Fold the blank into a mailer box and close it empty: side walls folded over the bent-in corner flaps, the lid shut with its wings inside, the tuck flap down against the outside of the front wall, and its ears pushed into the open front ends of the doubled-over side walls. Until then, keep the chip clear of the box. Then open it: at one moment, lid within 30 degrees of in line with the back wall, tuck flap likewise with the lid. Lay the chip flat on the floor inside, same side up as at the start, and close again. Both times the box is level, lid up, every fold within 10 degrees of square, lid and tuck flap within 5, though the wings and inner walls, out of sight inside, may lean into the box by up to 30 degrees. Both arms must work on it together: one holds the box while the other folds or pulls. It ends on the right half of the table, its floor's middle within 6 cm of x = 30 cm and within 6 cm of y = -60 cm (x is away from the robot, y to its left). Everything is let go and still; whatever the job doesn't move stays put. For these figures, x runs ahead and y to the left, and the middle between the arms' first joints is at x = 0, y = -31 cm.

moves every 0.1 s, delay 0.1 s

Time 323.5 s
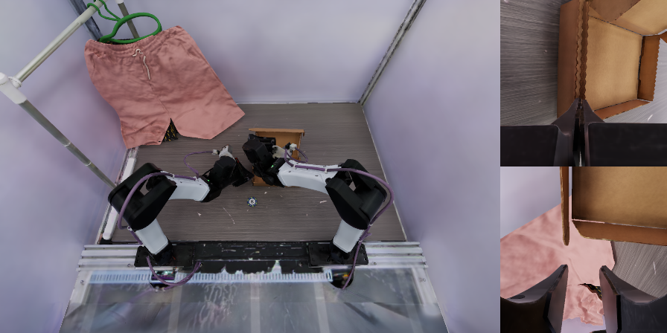C560 R501674383503543590507590457026 L503702357551556565572430503000

R502496507486498498500
R501497505490499499500
R500498504495499501500
R499503506497500501500
R499506510
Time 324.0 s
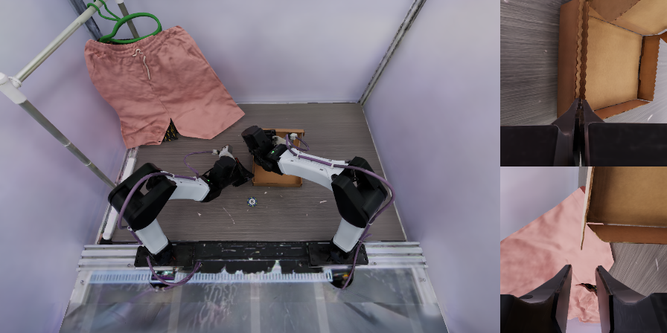C560 R501672385503550587509586450022 L503702357551556565572430503000

R500506514
R500503515
R499497513
R497494513502499503500
R496493513502499503500
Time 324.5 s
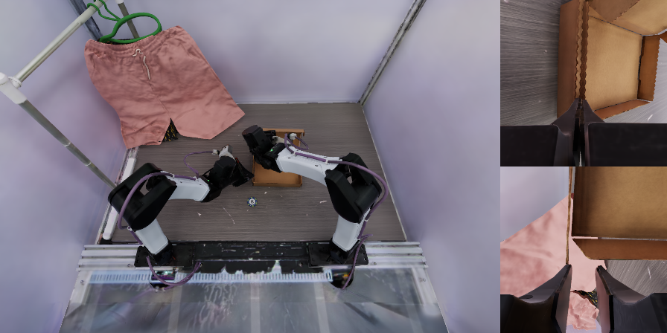C560 R502677388504553585510584447022 L503702357551556565572430503000

R497494514502499503500
R497493513502500503500
R497491510503500503500
R497489508503500503500
R497489507503500503495
